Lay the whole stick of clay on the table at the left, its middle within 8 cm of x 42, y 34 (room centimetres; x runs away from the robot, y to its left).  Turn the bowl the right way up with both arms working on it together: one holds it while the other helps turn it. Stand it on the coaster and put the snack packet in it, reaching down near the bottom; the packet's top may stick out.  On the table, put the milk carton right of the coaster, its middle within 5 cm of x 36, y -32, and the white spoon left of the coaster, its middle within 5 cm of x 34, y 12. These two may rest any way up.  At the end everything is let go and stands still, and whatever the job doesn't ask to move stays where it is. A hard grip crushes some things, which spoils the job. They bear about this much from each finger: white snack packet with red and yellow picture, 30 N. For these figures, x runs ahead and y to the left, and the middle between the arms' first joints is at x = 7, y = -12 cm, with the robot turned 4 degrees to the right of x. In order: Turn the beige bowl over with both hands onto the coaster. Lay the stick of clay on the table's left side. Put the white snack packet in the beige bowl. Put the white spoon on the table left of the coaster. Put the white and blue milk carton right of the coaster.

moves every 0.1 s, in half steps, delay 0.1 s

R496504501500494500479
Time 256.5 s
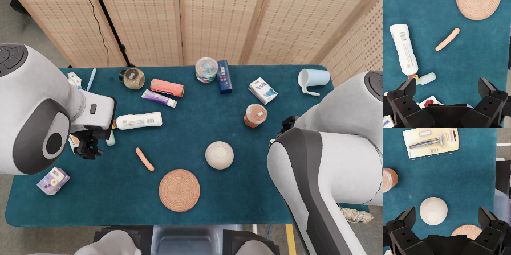C570 R559642283497600499492499400085e553557165 L436640294500600501494501400085e428556175

R491508504500488500479
R481518510500476500482
R476526515500468500492
R476530517500464500500
R476528515502464500500
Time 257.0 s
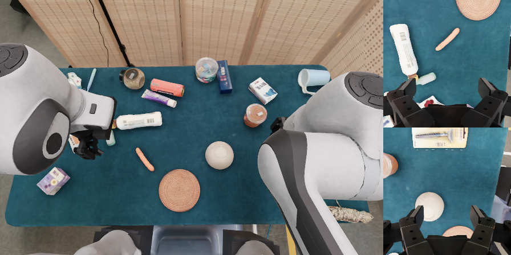C570 R555645284498600499512499401064e555556168 L436640294500600501494501400085e428556175

R477526513502464500500
R475526513500464498500
R476528515500462498500
R475528519500464500500
R476528517500464500500
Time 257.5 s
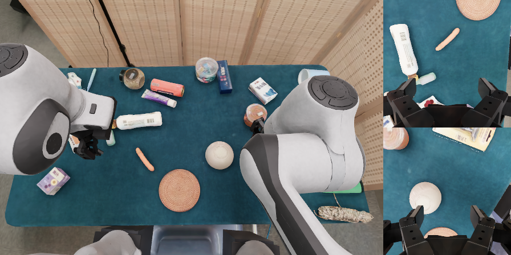C570 R548652288499600499545500411064e558553174 L436640294500600501494501400085e428556175

R476528515500464500500
R474526515502464500500
R476526515502464500500
R474528515500462500500
R474528515500462500500
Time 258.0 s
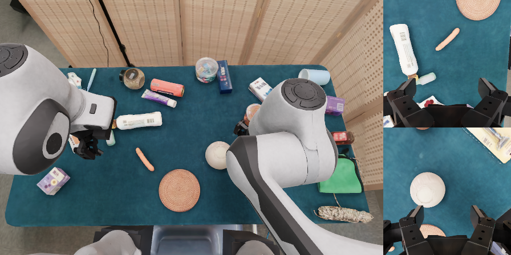C570 R542659291499600499573500431064e560551182 L436640294500600501494501400085e428556175

R474528517500464500500
R476528517502464500500
R474532517500464500500
R476534517500464500500
R476540517500464500500
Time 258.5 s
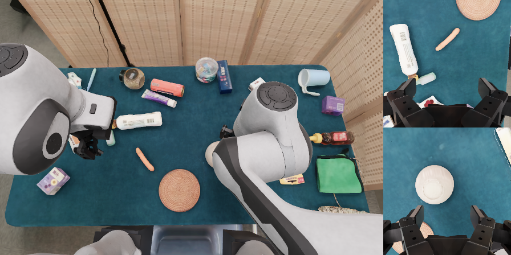C570 R535667295499600499592500460064e560549192 L436640294500600501494501400085e428556175

R474544517502464500500
R476554515502466500500
R480556514500472500500
R490536508500484500500
R492528507500492500500
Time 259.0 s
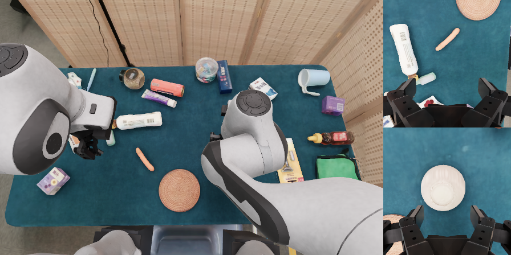C570 R529679298500600500599500488064e556548205 L436640294500600501494501400085e428556175

R495526503500494500500
R496536501500494500500
R495534503
R497516503
R498510502
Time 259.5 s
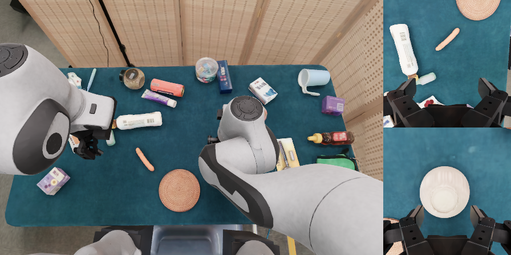C570 R528686298500600500600500493064e553549212 L436640294500600501494501400085e428556175

R500512502
R500518502
R500520500
R498516500
R498512500
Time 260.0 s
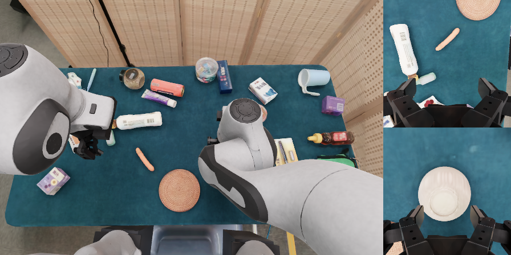C570 R528689299500600500600500493064e552549215 L436640294500600501494501400085e428556175

R498506502
hold
hold
hold
R495514503
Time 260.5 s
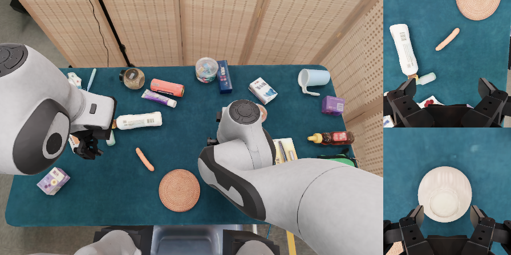C570 R528690298500600500600500493064e552550216 L436640294500600501494501400085e428556175

R493524505
R495522505
R497514503
R500510502
R500516500
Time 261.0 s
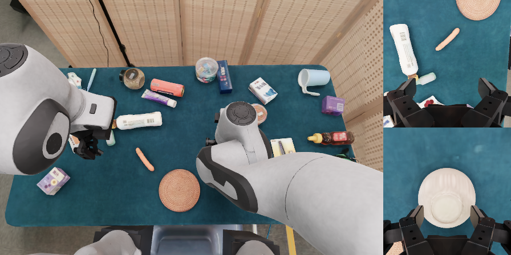C570 R527694299500600500600500493064e550551220 L436640294500600501494501400085e428556175

R500520500
R498510500
R498508500
R498510500
R498512500
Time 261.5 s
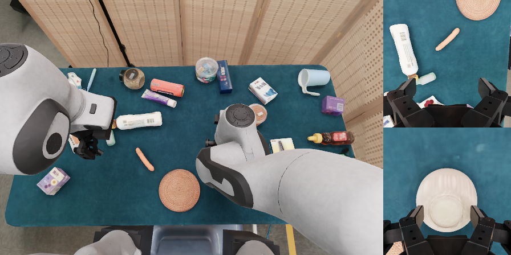C570 R527698299500600500600500493064e549551223 L436640294500600501494501400085e428556175

R498508500500498500460
R498500500500498500460
R500498500500500500460
R500500500500500500460
R500500500500500500460
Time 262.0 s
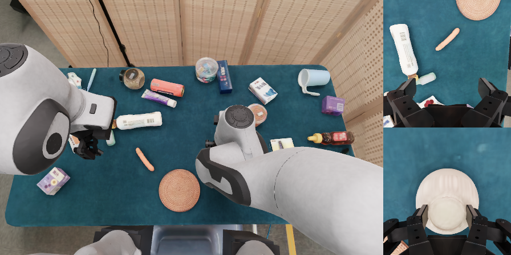C570 R527699299500600500600500494051e548552224 L436640294500600501494501400085e428556175

R500500500500500500460
hold
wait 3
R500486500 L504498501495498495460
R500472500 L508496502492496492460
R500444500 L515494505483494486460
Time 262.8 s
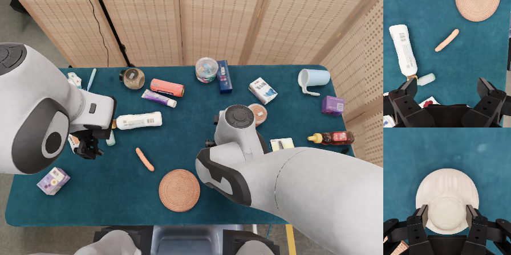C570 R527698299500600500600500494051e549551223 L437640294502600500495500400078e428556176

R500428498 L521492507478492481466
R500438498 L517492506481492484475
R500442498 L513492507485494486484
R502442500 L516492502483494486492
R502426500 L520492504480492481500
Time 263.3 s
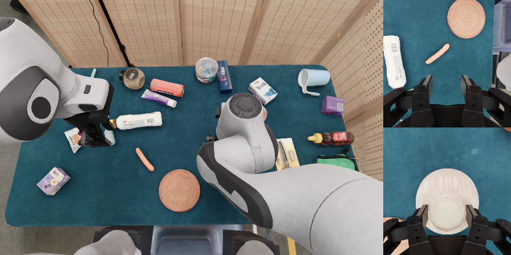C570 R527683299500600500600500494051e554549210 L441638295515598485501484401040e427552187

R498422500499500504490 L516492510481492484500
R494428501500500508490 L517492506481492484500
R491430502500500510490 L518490504481492484500
R489428502501500515490 L517490506482492482500
R485428503500500518490 L517492506481492484500
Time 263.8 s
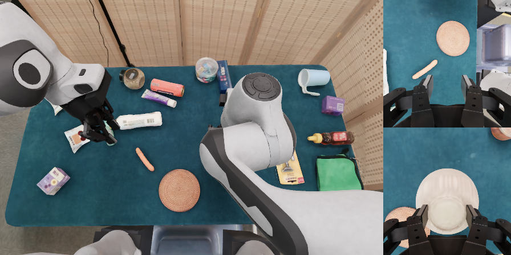C570 R525663300494600501600506493051e559549197 L445636296532590470504467406040e427549199

R485430505500498518490 L519492506481494484500
R483432504500498520490 L519492508481494484500
R478430505501500523490 L517490508482492482500
R480430506501500525490 L515490505481492484500
R480432506501500525490 L515490505479492483500
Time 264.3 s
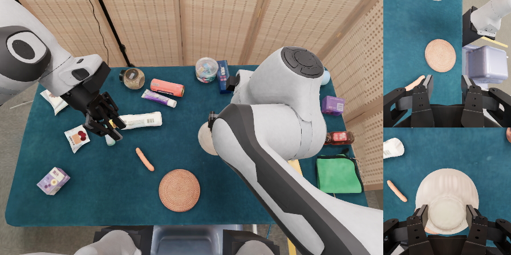C570 R521645302476597502597524494051e565550189 L449635297547578459504451413040e426548210

R476432507500498527490 L519490508480492481500
R478440505501498525490 L517492508481492484500
R478440505501500525490 L515492505481492484500
R476436507502500527490 L517488506480492481500
R478440505501498525490 L514492509481492484500
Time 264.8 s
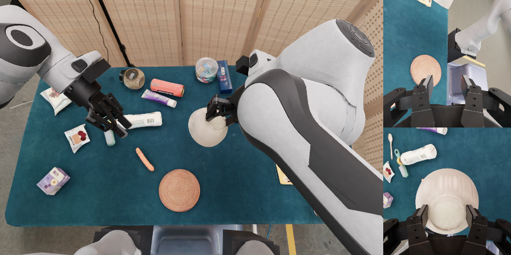C570 R515628304454589503589546494051e569551186 L454632298561561450502436423040e426549220

R482440506501498525490 L514494509481492484500
R479438510500500527490 L519488506480490481500
R480444508501500523490 L515488505481492484500
R487460503500498516490 L514492509479492483500
R487468503501500515490 L523488509476490478500
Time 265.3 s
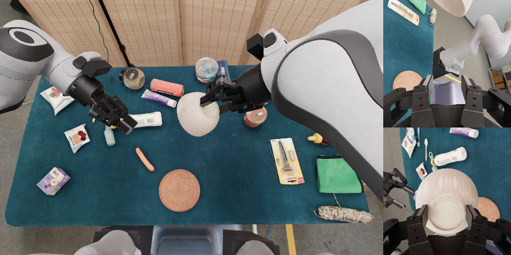C570 R510613305437577504577563495051e573552186 L458631299573542446496424436040e426551230

R493480503500500508490 L524488512473488474500
R498492500 L520490511473488475500
L522486511471488475500
L525486510473488475500
L525488510473488475500
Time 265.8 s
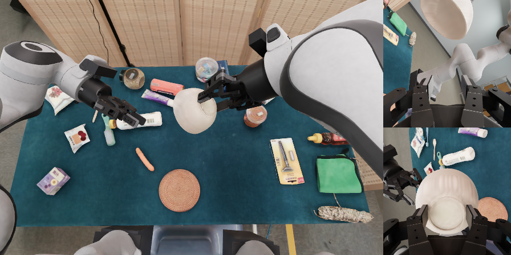C570 R509610306433574504574567495051e574552186 L464627301585511448484412455040e425554241

L523488509473488475500
L522486511471488475500
L522490511471486475500
L524490512473486475500
L525488510473488475500
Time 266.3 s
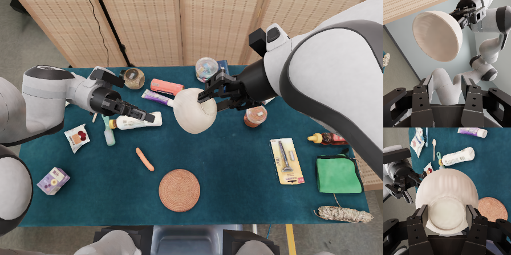C570 R509610306433574504574567495051e574552186 L470624303589479459468409476040e425558248

L523486509473488474500
L522488511471488473500
L522490511473488475500
L520490511476488478500
L513492507483492486500
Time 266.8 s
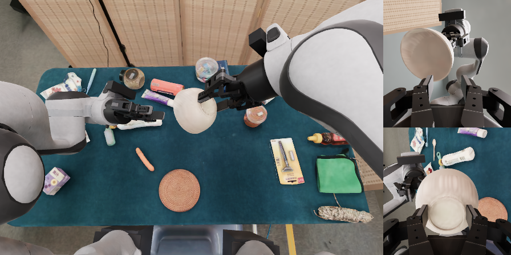C570 R509610306433574504574567495051e574552186 L476621305584452477449414493040e425561253

L509494506486494489500
L510492508486494489500
L512492509483492484500
L511498505487494487500
L507498504490496490500
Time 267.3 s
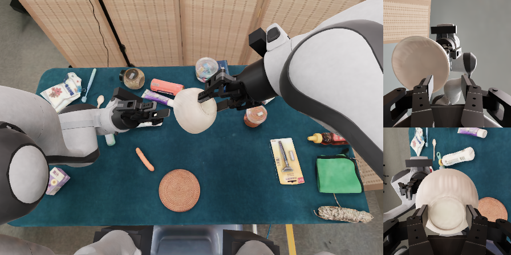C570 R509610306433574504574567495051e574552186 L479620307579440490439420501040e426561254

L507496508490496492500
L505496505493496494500
hold
hold
hold
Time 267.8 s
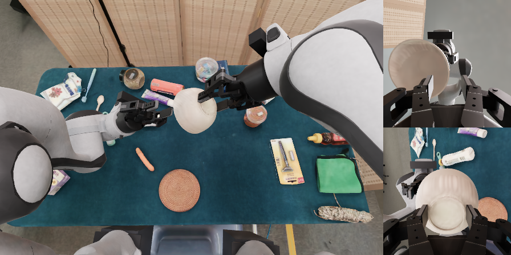C570 R509610306433574504574567495051e574552186 L480619307576435495436424504040e427562255

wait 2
L510490500
L522480501
L538466502
L547460502
L539466500
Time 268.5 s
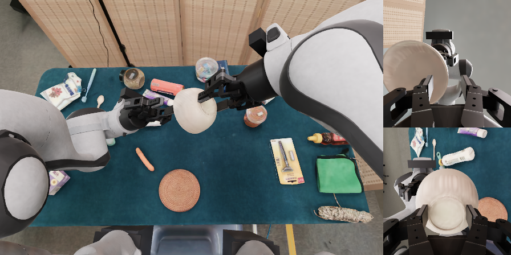C570 R509610306433574504574567495051e574552186 L485614308576436494436424504040e428559251

L531476499
L512492501498500500460
L504498501498500500460
L500502502500500500463
L500502502500500500472
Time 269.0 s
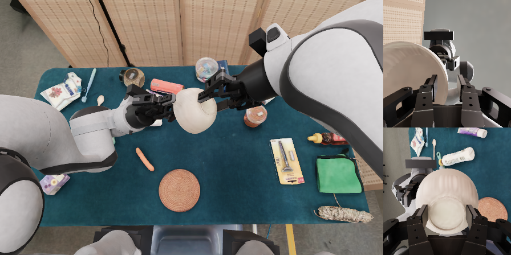C570 R509610306433574504574567495051e574552186 L490610307576436495436423504024e430557246

L502502500500500500480
L502502500500500500489
L500500502500500498495
L500500502500500498495
L500500502500500498495
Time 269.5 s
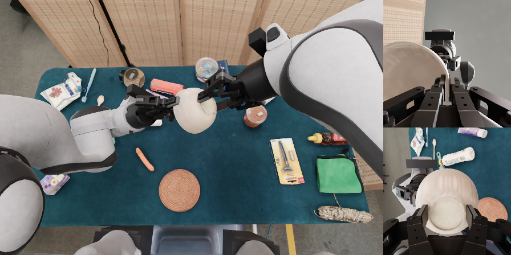C570 R509610306433574504574567495051e574552186 L490610308576436495436423504005e430557246

hold
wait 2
R504500499502500509490 L502494500500498508495
R507502497502500517490 L506490499501498515495
R511502496502500529490 L511482498502500529495
R511502496502500535490 L511478496500500535495
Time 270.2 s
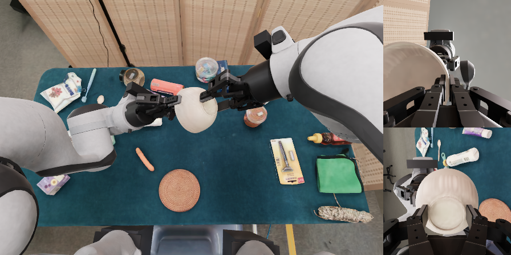C570 R510610306428569505569573496051e576553186 L491609308581441494441419504005e430555241

R511504498504498538490 L513478499502500539495
R511506496502498537490 L515480497502498537495
R509510498502500537490 L517484498502498537495
R509510498502500537490 L515484497502500537495
R506510499504500538490 L515484499502500537495
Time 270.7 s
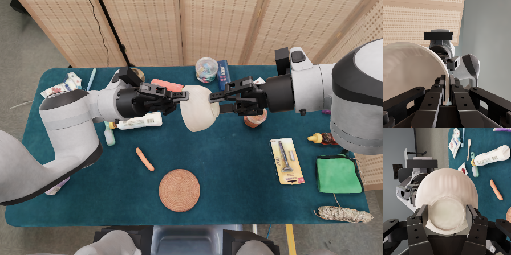C570 R513611305409541506541591497051e582555187 L496604307596471493471404502005e428549219

R506508501504500536490 L516484500502500537495
R504510501502498537490 L516486500502498537495
R502510500502498537490 L516488500502498537495
R500512502502498535490 L516490502502498537495
R498512502504500536490 L516490502502500537495
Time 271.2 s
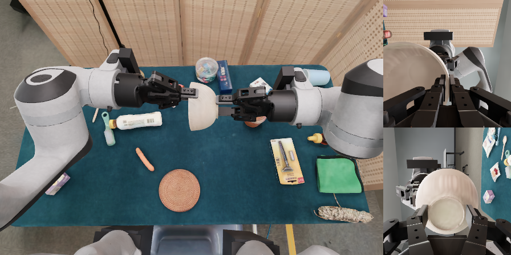C570 R514613305401508506508600499051e586555194 L500601307600505493505400500005e429549202

R496512501504500538490 L515490499502500537495
R494512501502500537490 L515492499502500537495
R494512501502500537490 L515494499504498538495
R493510503504500536490 L514494501504498538495
R489510502504500538490 L514496501504498538495
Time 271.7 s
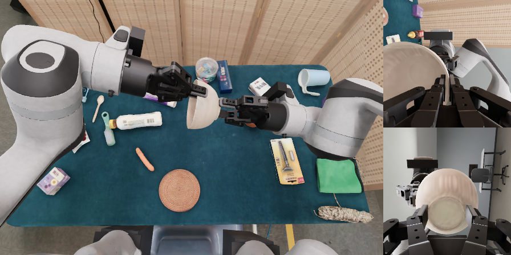C570 R514615305403475506475597501051e584555210 L505599306593537493537407498005e431550195

R487510503502500535490 L512496503504498538495
R487512503502498537490 L514498503504500538495
R489514502502498539490 L516502502504500538495
R495508503502498521490 L512500503502500521495
R491504504502500517490 L505496503502498521495
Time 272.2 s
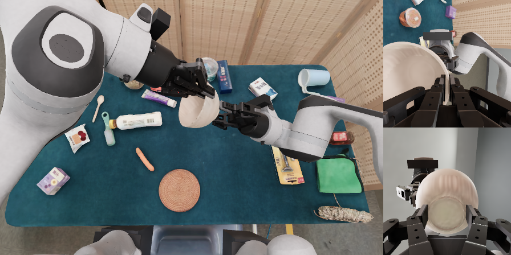C570 R511617305417444505444583503051e599566227 L508599306576565495565424495005e434550192

R485502503503500521490 L503496503503498525495
R487504501501500525490 L508496502503500525495
R491508502500500518490 L508502502502500519495
R493504505502500511490 L505500505501500515495
R491500502502498509490 L503494503504498511495
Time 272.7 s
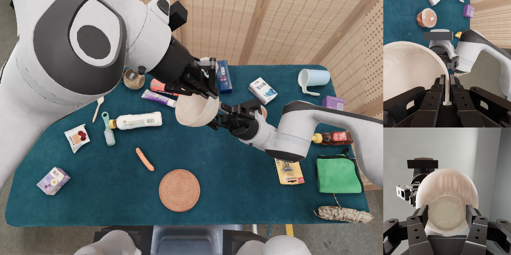C570 R510617306428431505431573505051e608578235 L510599306563577495577437495005e436550194

R492502500
R496506501
L502496500
L502494500
R496502499 L500496500
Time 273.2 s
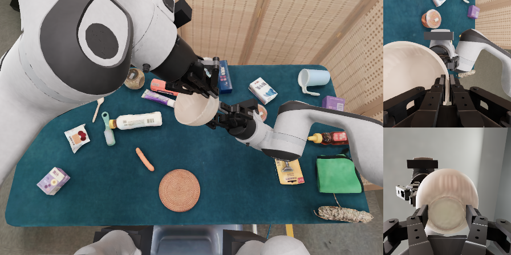C570 R509617306430429504429570505051e610581237 L510599306560580496579439495005e437550194

R496502499
R496504499
R496504499
R496504499
R496504499500500500521
R496504499500500500521
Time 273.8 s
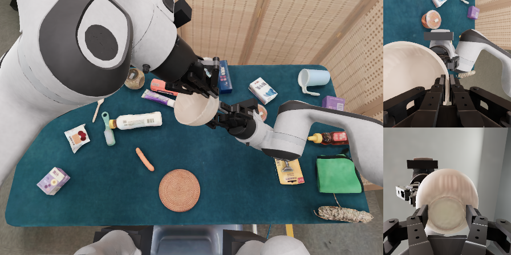C570 R509617306430429504429570505051e610581237 L510599306560580496579439495005e437550193

R496504499500500500521
R498504500500500498514
R511516498500500498505 L481514494498502508495
R523526499 L468524487497502512495
R544532497500500492500 L455534480500500516495
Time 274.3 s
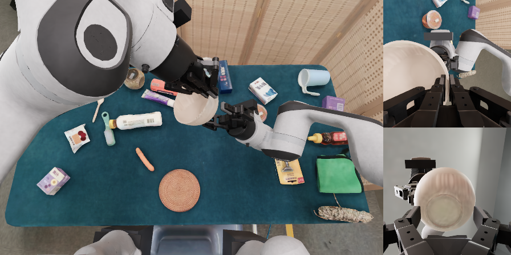C570 R510619306429430504430571504072e610581236 L508599306559581496580441494005e437551193

R556526498500500484500 L449540472502500519495
R566514496498500471500 L459552464501500523495
R567504494498500465500 L471558463501500523495
R557500490496498462500 L488562462502500521495
R554502489496498464500 L494560462502498521495
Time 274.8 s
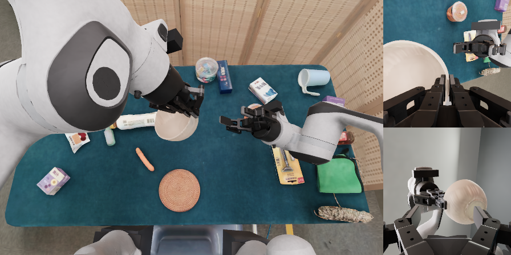C570 R525625305415447505447585504072e606572226 L499611298544590497589455494005e438553185

R547504490498500465500 L498560463502498521495
R543502491498500463500 L500560463502500521495
R535500489498498463500 L500562463502500519495
R531500490498498463500 L498560463502500519495
R531502490496500462500 L498558461502500519495
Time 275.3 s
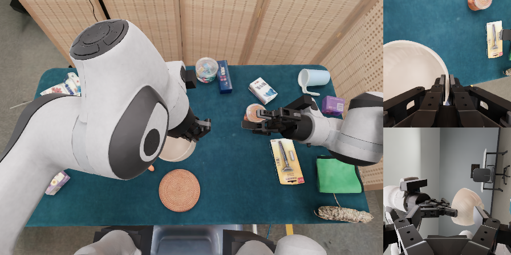C570 R537627303403479506479598502072e585557218 L499626288529596498596471493005e440556177

R531504489496500462500 L498558461502498519495
R527502490496500462500 L498560463502498519495
R522502493498500463500 L498560463502500521495
R525500491498500463500 L500560463502500521495
R527500490500500465500 L500560465504500519495
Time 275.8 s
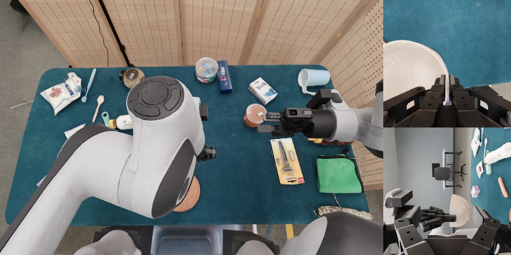C570 R544629300401514506514599499072e545553226 L500640278513599498599487493005e441559171

R529502488498500465500 L497562467502500517495
R523504489498500463500 L495562466502500517495
R521504488498500463500 L496562470502500517495
R521504488498500463500 L498564473502500517495
R525504489498500463500 L499566475501500515495
